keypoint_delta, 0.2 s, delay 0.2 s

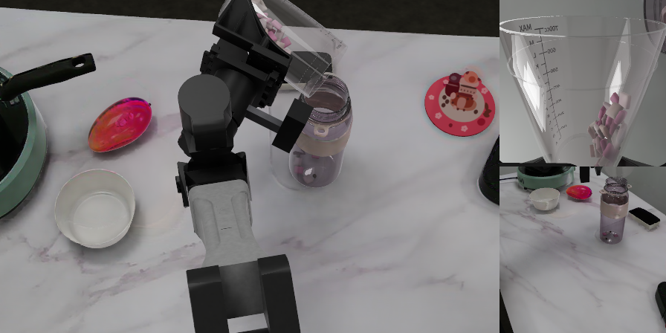R -19 788 643, 42 -4 91, -16 98 12, 71. Camera 1066, 0 88 47, 100 0 0

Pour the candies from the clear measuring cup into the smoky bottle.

R503499495502500497498489502
